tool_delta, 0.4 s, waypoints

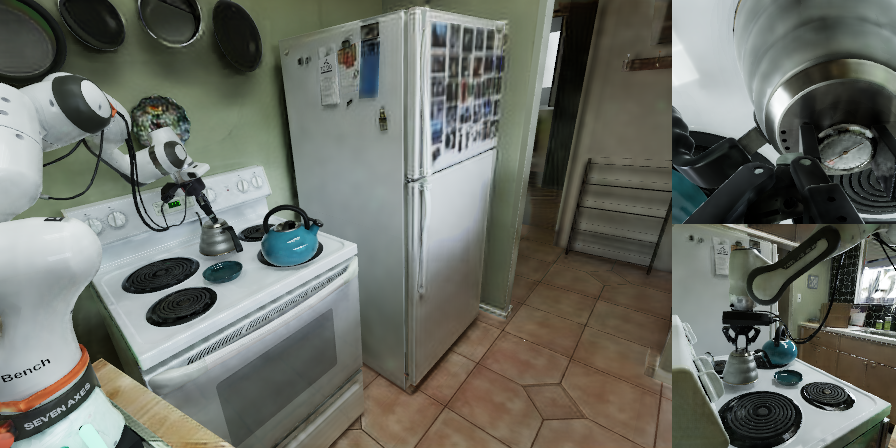R -483 401 1137, 27 95 15, -43 -2 90, 34. Camera 545, -3 37 93, 100 8 0

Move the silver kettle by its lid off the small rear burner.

R500492521503496503466
